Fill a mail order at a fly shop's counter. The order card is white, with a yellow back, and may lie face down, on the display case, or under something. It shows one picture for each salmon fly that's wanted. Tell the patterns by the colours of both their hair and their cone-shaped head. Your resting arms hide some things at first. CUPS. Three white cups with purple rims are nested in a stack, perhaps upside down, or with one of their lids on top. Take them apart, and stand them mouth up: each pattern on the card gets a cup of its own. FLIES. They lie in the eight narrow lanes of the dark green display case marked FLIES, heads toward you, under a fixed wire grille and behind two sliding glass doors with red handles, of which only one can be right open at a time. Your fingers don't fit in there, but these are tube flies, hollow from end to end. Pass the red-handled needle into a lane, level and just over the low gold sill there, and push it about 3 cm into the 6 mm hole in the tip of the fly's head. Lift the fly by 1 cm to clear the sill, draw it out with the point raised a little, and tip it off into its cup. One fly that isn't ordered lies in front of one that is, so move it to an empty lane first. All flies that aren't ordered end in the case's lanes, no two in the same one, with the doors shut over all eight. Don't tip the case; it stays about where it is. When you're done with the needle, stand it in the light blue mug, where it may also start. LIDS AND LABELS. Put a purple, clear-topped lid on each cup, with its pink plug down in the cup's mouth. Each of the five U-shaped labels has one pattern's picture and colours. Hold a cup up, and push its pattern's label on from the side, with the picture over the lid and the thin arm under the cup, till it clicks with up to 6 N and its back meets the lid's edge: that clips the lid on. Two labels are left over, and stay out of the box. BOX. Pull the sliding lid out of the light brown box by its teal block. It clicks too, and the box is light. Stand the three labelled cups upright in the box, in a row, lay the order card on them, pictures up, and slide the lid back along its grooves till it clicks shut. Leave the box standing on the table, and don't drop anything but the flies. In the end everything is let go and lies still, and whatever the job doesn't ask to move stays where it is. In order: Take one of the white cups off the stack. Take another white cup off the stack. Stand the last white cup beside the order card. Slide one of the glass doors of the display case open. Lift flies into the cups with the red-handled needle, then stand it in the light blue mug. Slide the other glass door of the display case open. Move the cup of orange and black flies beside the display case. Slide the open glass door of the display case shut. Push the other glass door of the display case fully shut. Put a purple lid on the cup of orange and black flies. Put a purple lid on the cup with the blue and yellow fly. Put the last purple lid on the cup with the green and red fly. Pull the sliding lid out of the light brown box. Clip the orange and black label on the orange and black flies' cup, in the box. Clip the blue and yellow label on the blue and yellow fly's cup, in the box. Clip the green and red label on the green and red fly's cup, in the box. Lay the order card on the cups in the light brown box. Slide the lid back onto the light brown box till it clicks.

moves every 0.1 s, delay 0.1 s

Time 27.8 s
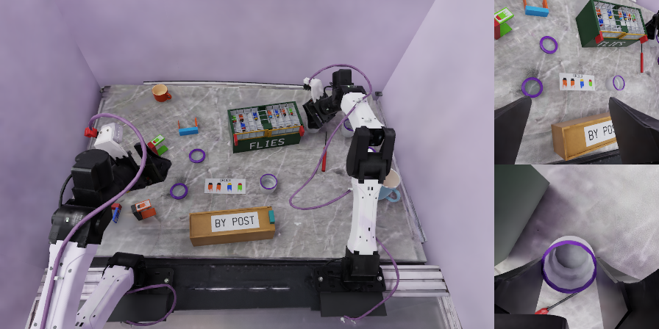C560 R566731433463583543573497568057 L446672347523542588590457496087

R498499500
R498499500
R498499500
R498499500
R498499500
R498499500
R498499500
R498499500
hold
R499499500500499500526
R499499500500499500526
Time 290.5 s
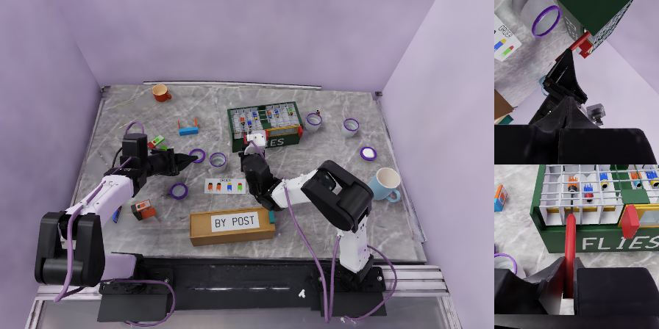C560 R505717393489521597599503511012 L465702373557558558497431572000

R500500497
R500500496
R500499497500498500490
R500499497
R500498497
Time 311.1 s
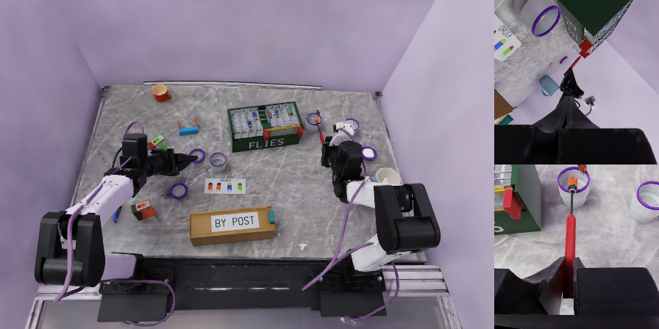C560 R571717396497536593600500503012 L465702373557558558497431572000

R500501499496500500490
R500501499496500500490
R500502498495500500490
R500502499495500500490
R500502499495500500490
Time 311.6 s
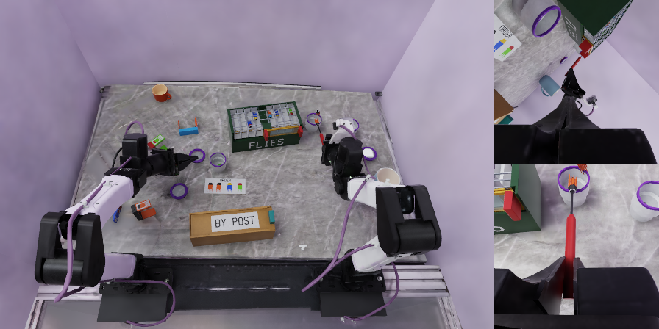C560 R571716397497539592600500503012 L465702373557558558497431572000

R500502498495500500490
R500502498495500500490
R500502498496500500490
R500502498496500500490
R500502498496500500490
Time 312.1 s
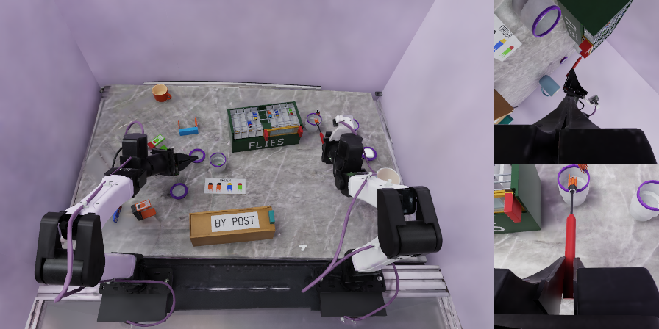C560 R571715397497542591600500503012 L465702373557558558497431572000

R500501499495500500490
R500500499496500500490
R500500499496500500490
R500501498495500500490
R500502498495500500490
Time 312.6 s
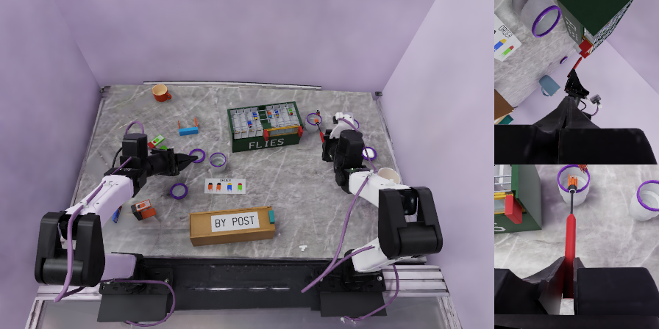C560 R571714398497546589600500503012 L465702373557558558497431572000

R500501499495500500490
R500501498495500500490
R500502498495500500490
R501501498495500500490
R500501498495500500490
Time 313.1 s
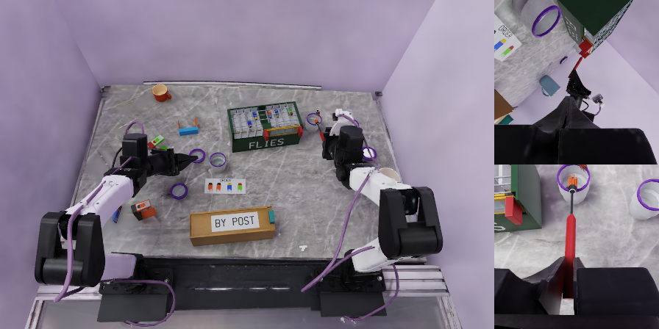C560 R570713399497549587600500503012 L465702373557558558497431572000

R500501498495500500490
R500501498495500500490
R500502498495500500490
R500502498495500500490
R500502498495500500490
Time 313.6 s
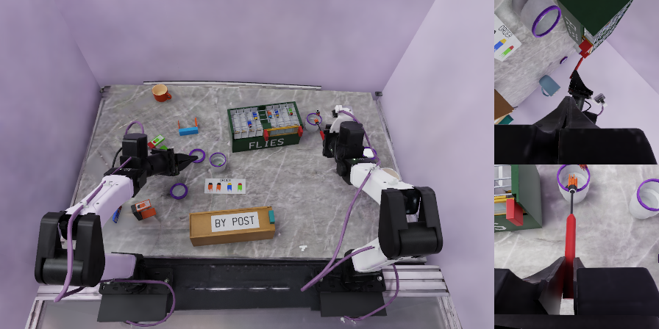C560 R570712399497552586600500503012 L465702373557558558497431572000

R500502498495500500490
R500503498495500500490
R500503498494500500490
R500504498494500500490
R501504498494500500490
